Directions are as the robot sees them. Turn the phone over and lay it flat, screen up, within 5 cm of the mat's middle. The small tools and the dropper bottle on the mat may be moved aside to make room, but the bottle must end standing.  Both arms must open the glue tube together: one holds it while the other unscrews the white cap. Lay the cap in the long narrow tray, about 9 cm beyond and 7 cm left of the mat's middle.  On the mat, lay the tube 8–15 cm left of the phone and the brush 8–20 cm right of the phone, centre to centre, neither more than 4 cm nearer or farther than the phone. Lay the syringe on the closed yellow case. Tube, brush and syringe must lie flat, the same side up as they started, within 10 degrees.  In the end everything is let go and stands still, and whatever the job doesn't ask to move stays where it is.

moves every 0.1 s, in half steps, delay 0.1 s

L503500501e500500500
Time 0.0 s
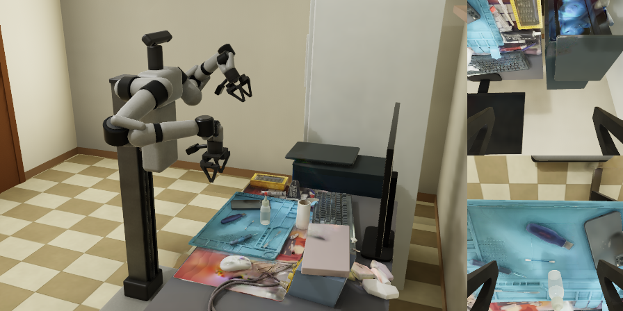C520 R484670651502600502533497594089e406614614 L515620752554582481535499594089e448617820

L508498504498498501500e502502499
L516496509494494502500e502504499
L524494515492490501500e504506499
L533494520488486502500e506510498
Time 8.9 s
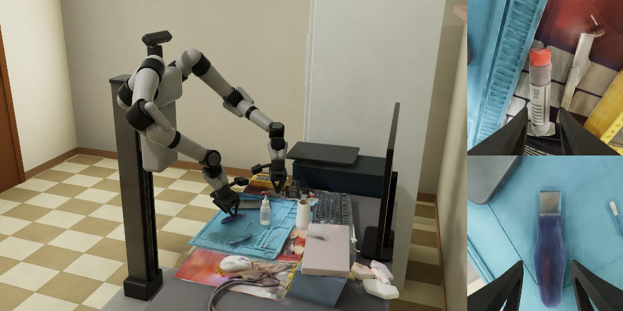C520 R497707649525594523564501424043e427602618 L545708704501600500497500600028e498623770

R506510500 L492512496
R507510502 L492512496
R507510502 L492512496
R506510500 L492512496
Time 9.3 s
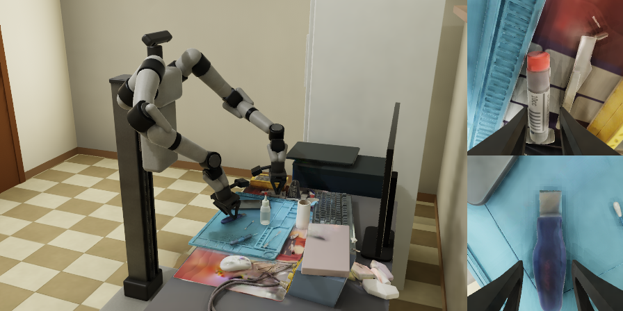C520 R498709649525594523564501424043e427604618 L545710704501600500498500600028e498623769

R506510500 L494512494
R506510500 L495510493
R504506501 L495506493
R504504499 L494502496
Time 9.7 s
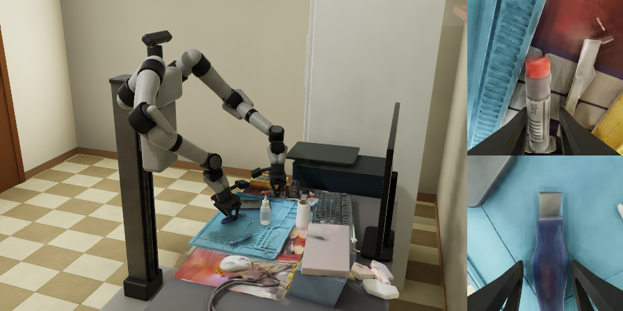C520 R498711649525594523564501424043e428605618 L545712704501600500498500600028e498624768

R503502497 L494502496
R503502497 L494502496
R504502499 L495500498
R503502497 L497500497
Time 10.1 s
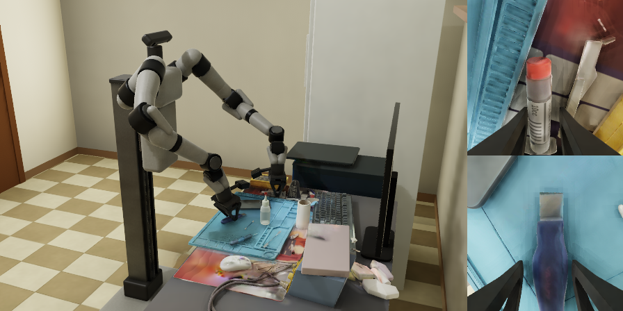C520 R498711649525594523564501424043e428605618 L545712703500600500498500600028e498624768

hold
hold
hold
hold
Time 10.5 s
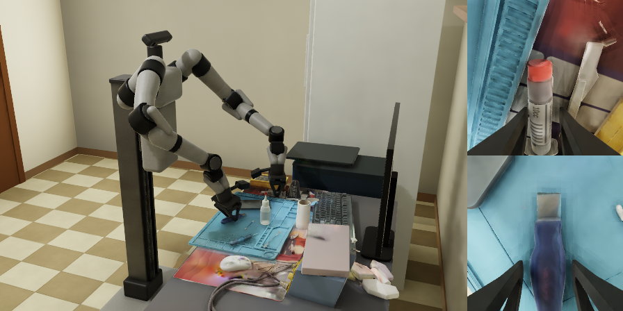C520 R499711649526594523564501424043e428605618 L544712703500600500498500600028e498625768

hold
R502500499500502500460 L499500498500500500472
R500500500500502500460 L500500500500500500472
R500500500500500500471 L500500500501500502484
R498500501500500500471 L500500500500500500484
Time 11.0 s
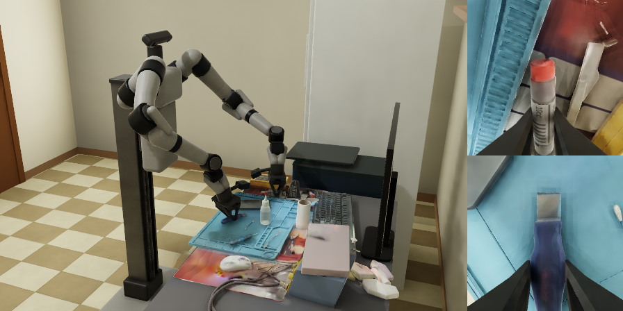C520 R499711649526594522564500423030e428605618 L544712703500600499499501600017e498625768

R499500503500500500471 L501500502502500499484
R496482495 L499484504
R493466488 L501464502
R489468476 L504464505
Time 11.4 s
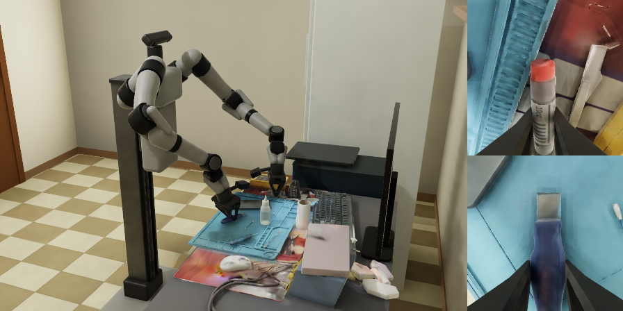C520 R499709648527594522564500423030e427604618 L543709701499600498499502600017e498624768

R488480472500502500490 L509474514
R480490475 L504482516504500499490
R481488477 L500482511
R485486476 L503480509
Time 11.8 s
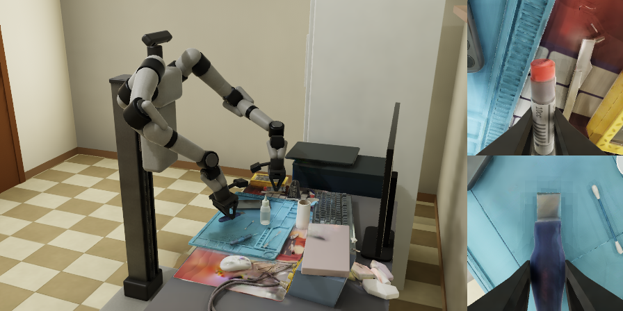C520 R496706642527594522563500422030e424600617 L543705702499600498500502600017e498622771

R490488478 L505484509502502499490
R488492479500500500490 L504486516
R486496478 L499486522
R482496473498502501490 L498484524502504499490
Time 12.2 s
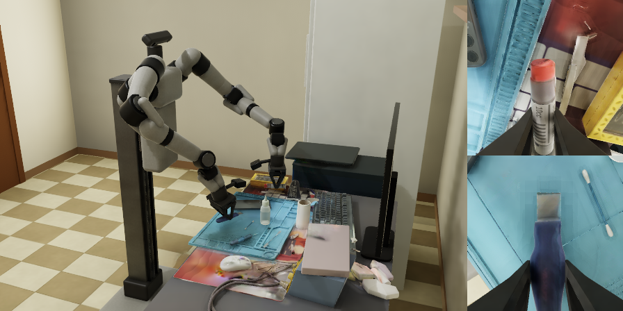C520 R494705638527594522562500422030e421598616 L544702704499600498500502600017e498620773

R483496470 L496486525504506499490
R485496469 L496486525502506499490
R485496471 L497486522
R485496469 L500486523502504499490
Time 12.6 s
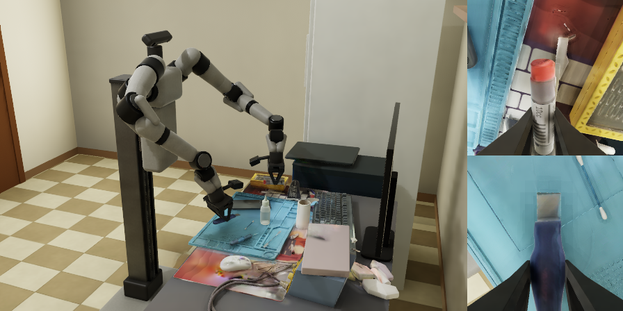C520 R492704634527594522562500422030e419596616 L543700708500600498503502600017e498618776

R487498475 L497488514
R487498475 L495492517
R486498473 L494494524500504500490
R481500464499502503490 L496496531502506499490
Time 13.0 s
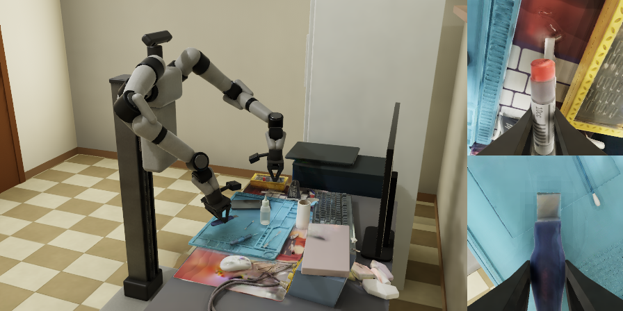C520 R490704630527594522562500422030e417594615 L543698711500600499505501600017e498616779

R481500464 L494496532503506501490
R485498469 L495494527
R483500470 L495492527500504500490
R481500466500502500490 L493494528500506500490
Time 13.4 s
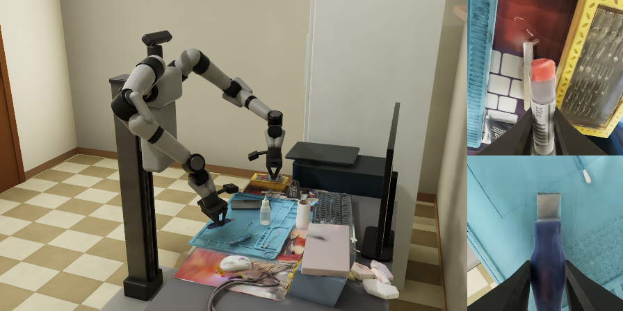C520 R487704625527594522562501421030e416593615 L542698716500600499508501600017e497614783

R487500477 L497496520
R486502479 L497500520500504500490
R489504481 L495502521
R486504473 L495504527500504500490
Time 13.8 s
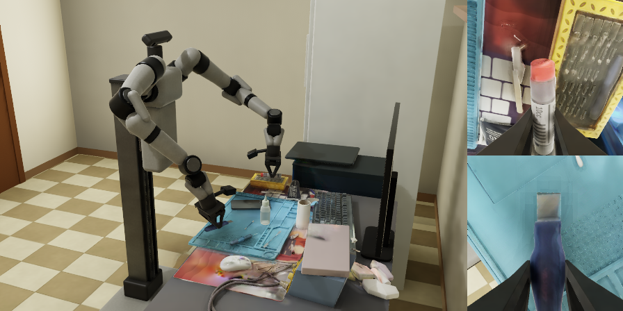C520 R485704621527594522561501421030e414592615 L541697720500600499510501599017e496613785

R486504473 L495506527502506499490
R488502479 L494506524
R491502480 L492508518
R491502482498502501490 L492508518501504502490
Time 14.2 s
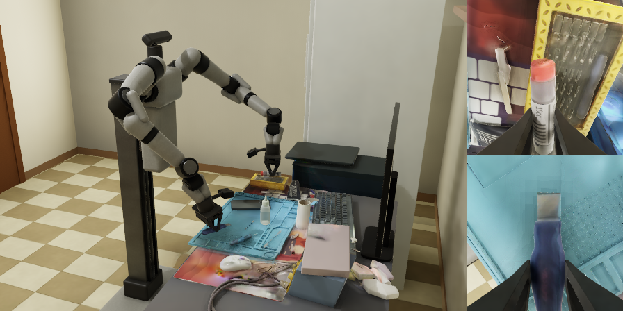C520 R483705617527594522561501421030e414592615 L541698724501600499512501599017e495611788

R491502482 L492506518
R490502484 L493506517
R493500486 L495504515
R493502488 L493506511500504500490
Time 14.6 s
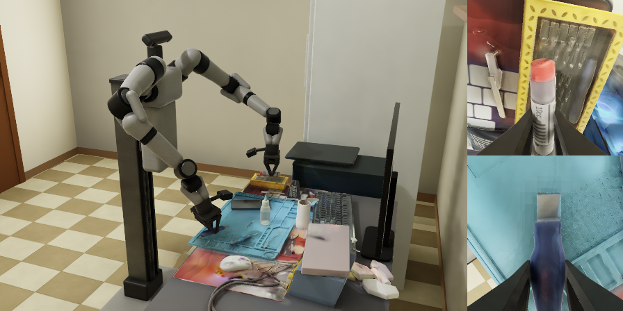C520 R482706615527594521560500420030e413592615 L540699726500600499513501599017e494611789

R497504491 L495508508
R494508489 L495510508
R495508493 L495510508
R495506493 L495510510
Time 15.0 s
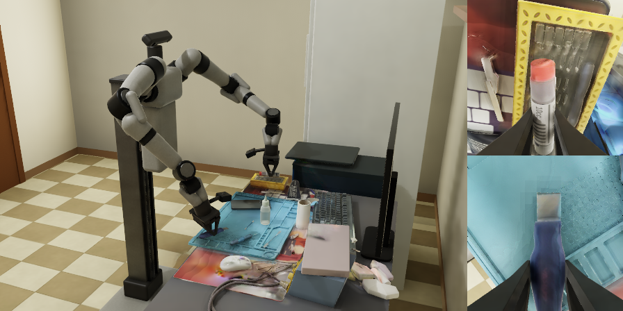C520 R481707613527594520560500420030e413593615 L540700727501600499515501599017e494612789

R496506495 L496510512
R498508494 L498510511
R498508494 L497510510
R499508498 L497510510501502502490
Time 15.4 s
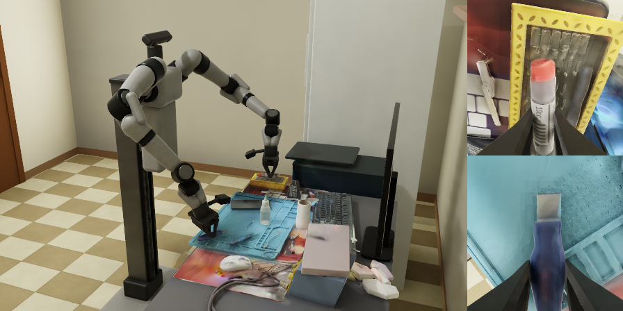C520 R481708611527594520560500420030e413594615 L539701728501600499515501599017e494612790

R499508498 L498510511
R499506498 L497508510
L498506505
L499504504
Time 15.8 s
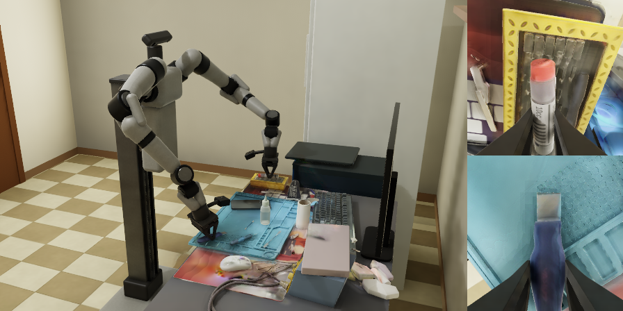C520 R480710611527594520560500420030e413594615 L539703729500600499516501599017e494612790

L498504505
L498502505
hold
hold
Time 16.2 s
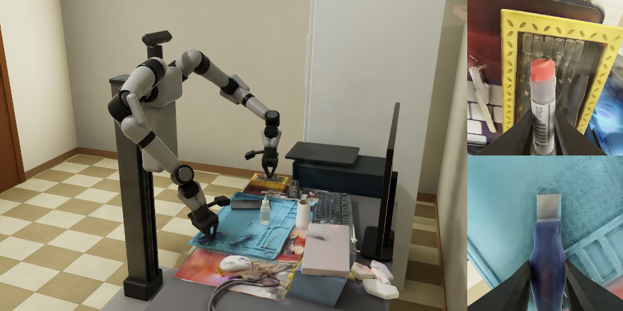C520 R480709611527594520560500420030e413594615 L539703729500600499516501599017e494613790

hold
R500500500500502500514 L501502502500500500529
R500500500500502500510 L501500502500500500529
R500500500500500500509 L499500503502500499525
L498500501502500499506
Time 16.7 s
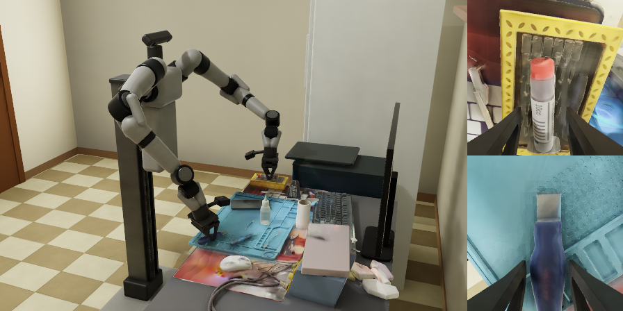C520 R480709611527594520560500420038e413594615 L539703729500600499516501599045e494613790

hold
hold
hold
R497478499500498500500 L502480499
R495456498500494500500 L502460499
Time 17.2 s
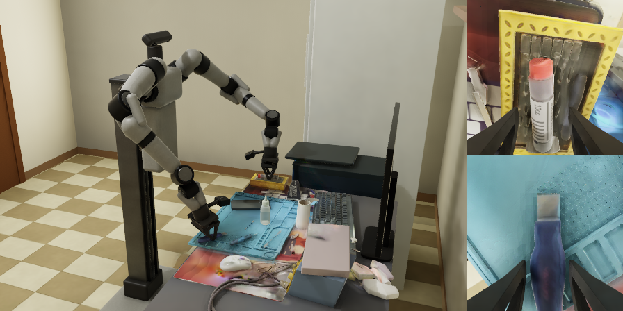C520 R480709611527594521560500420038e413593615 L538702730499600499516501599045e493612790

R506458500500490500500 L502464495499500496500
R517476505499490498500 L504476492
R521488518500488500500 L495488493501498497500
R523490523500488500500 L493490492501496497500
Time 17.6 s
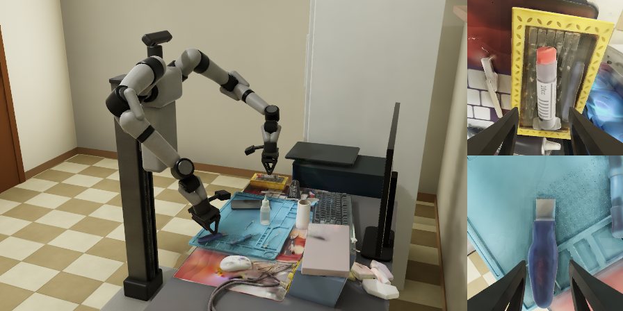C520 R482704611526594522565500424038e413591615 L538697728501600499516501599045e493609792

R528488524500486500500 L497486491
R519492517500490500500 L500488494
R521494516500492500500 L499494492501498497500
R523494515500492500500 L495498485501498497500
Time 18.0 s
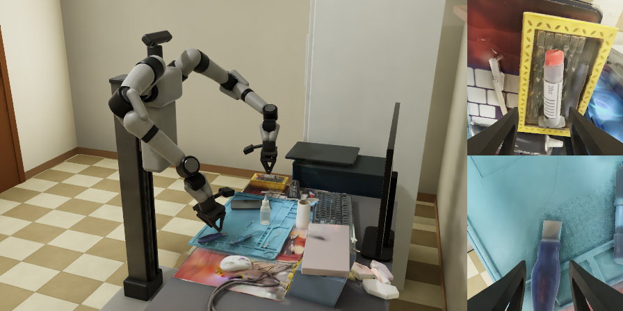C520 R485703615524594524569501428038e415592615 L538695727503600499514500599045e493608792

R530492519500490500500 L491498480499498496500
R530492517499490498500 L493496479
R530494519499490498500 L491498480499498498500
R528496518500490500500 L494500483501496497500
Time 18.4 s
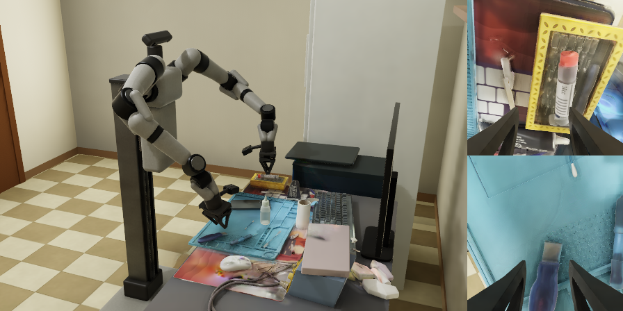C520 R490702620523594526574501433038e417593615 L537695724505600499512500599045e493608792

R529494515500490500500 L490498478501498496500
R525492510497490499500 L491498480
R525494510497492499500 L490500478499498498500
R524496513498492501500 L492502477499496496500
